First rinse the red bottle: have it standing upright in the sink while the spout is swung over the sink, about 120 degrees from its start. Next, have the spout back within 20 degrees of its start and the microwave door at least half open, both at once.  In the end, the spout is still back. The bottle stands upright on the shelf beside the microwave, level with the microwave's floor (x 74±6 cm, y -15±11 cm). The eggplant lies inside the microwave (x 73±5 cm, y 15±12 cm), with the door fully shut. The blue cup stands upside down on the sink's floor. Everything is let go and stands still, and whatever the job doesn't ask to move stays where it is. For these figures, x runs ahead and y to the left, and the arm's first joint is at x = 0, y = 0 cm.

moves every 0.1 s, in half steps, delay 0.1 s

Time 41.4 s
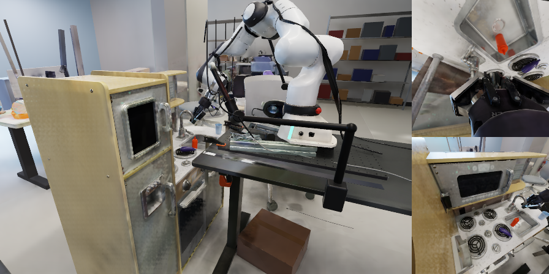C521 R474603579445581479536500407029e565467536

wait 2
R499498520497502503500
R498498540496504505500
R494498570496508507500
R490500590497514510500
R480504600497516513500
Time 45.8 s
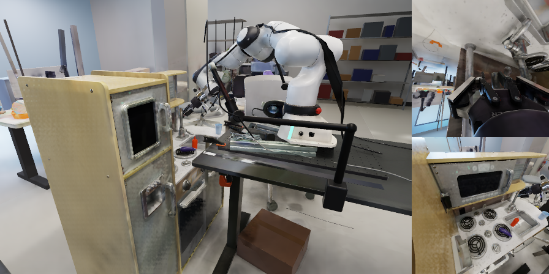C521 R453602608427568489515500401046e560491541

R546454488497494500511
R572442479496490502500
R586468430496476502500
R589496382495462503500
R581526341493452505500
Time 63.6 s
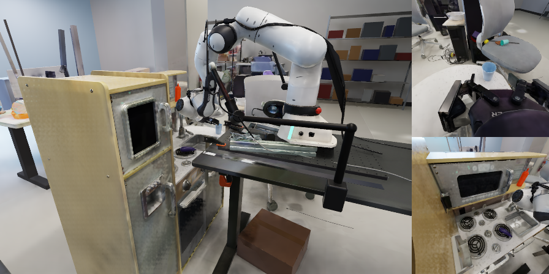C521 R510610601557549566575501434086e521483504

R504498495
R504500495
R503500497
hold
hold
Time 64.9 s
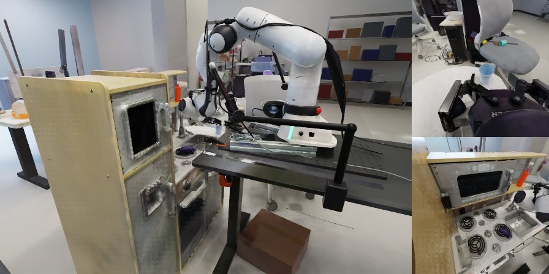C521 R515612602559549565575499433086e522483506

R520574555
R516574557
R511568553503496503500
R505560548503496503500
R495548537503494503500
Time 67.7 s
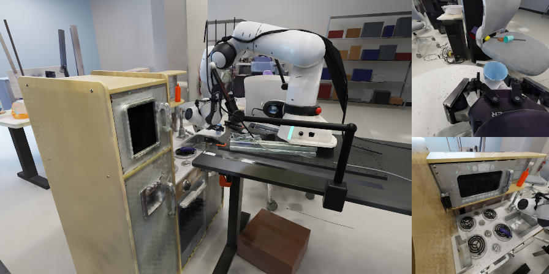C521 R521626613557549566576500435057e524498512

R500496497500502500460
R501496498500502500460
R501496498500502500460
R501498498498500499460
hold
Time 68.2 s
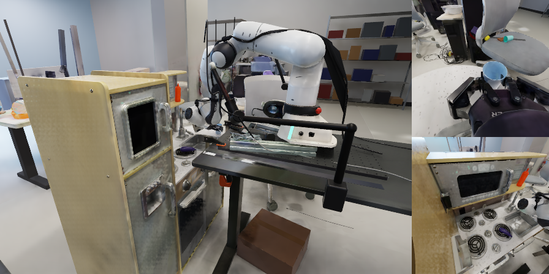C521 R521626613557549566575500434044e524498512

hold
hold
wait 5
R500482500
R500464500497500500490
R496464499482502509490
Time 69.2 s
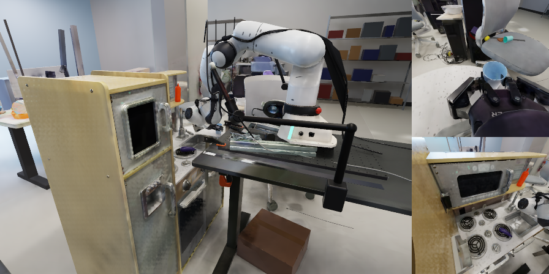C521 R521625612557549566575500434044e524496513

R493470499468502517490
R491484498452504528490
R492496501440504536490
R492502504434504539490
R489502507435504542490
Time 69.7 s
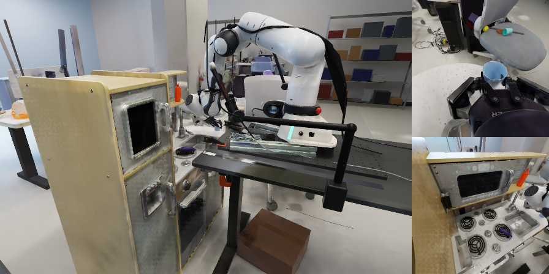C521 R519621611554567551574492434044e531486519

R485506506438502545490
R481510505441502547490
R478516508445502548490
R477520512448502551490
R479524516451502553490
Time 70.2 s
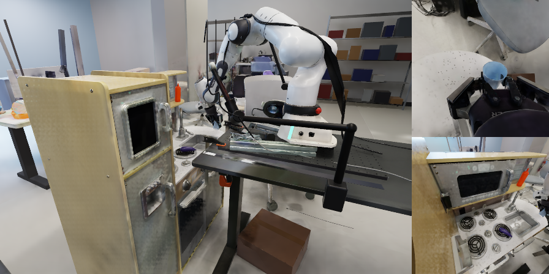C521 R516620610534593517576483437044e550479533

R482528519454504553490
R484536523456506554490
R485542524457508555490
R484548526459508557490
R487550528460510555490
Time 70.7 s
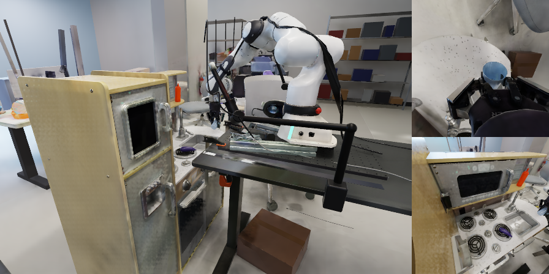C521 R512621608502599486580490441044e568484543

R490552531466510547490
R493552533474510538490
R497558532484508526490
R500560528493508515490
R504552527498508509490
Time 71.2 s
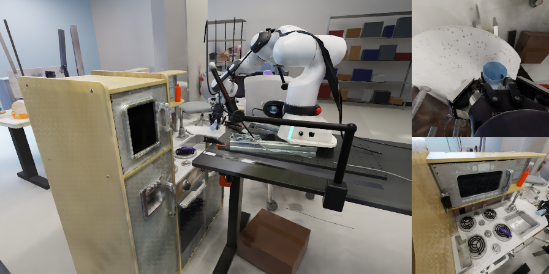C521 R510625608478592467581498441044e578497547

R508540525499508504490
R512530526500508503490
R515524525500506500490
R517524524500506500490
R518524522501506498490
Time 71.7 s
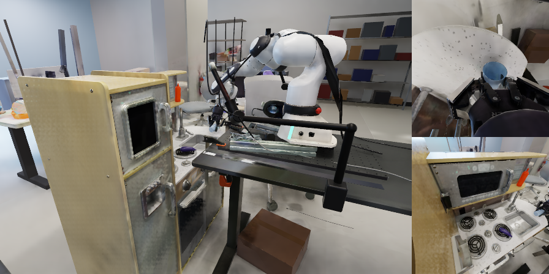C521 R508628609476591466580499440044e578502547

R516524521503506500490
R515518520
R512510517
R506502515
R501496508
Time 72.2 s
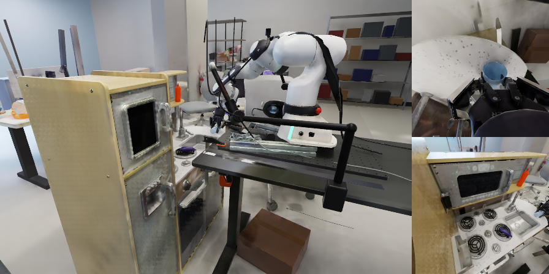C521 R510631611474591466579499438044e578506546

R497496503
hold
hold
hold
hold
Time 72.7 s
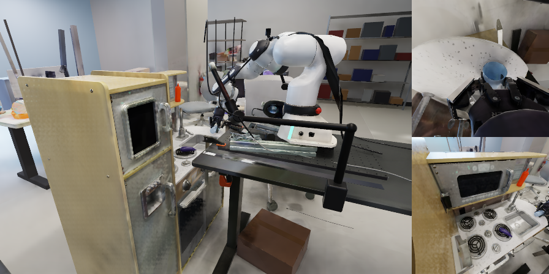C521 R510631612475591467579500439044e578506546

R503498500
R503496500
R501496498
R503496497
R501496496
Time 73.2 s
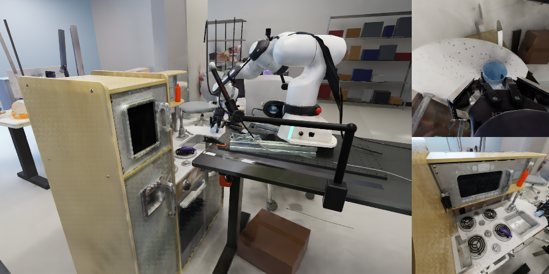C521 R510631612475591468579500438044e578506546

R501496496
R501498496
R503498497
hold
R501500498498502499530
R500498500498502499530
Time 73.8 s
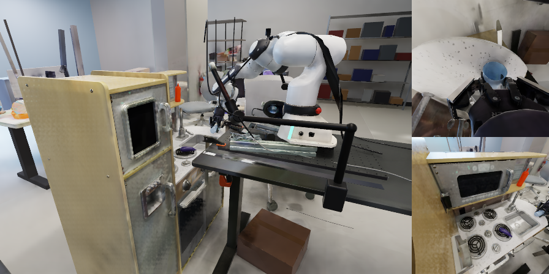C521 R510631612475591468579500439044e578505546

R500498500500502500530
R500498500500502500521
R500498500504502495512
R502498501509500492500
R503498503520500482500
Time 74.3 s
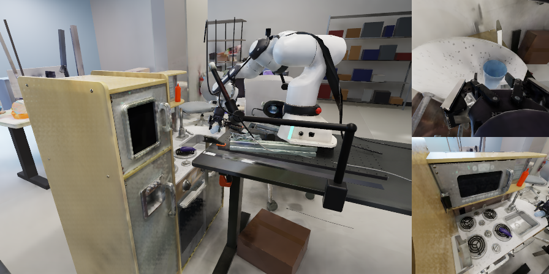C521 R510630612475592468578500438074e577504546

R506496502530498473500
R507494501543498463500
R505490497551496457500
R505484494555496452500
R505482494555496452500
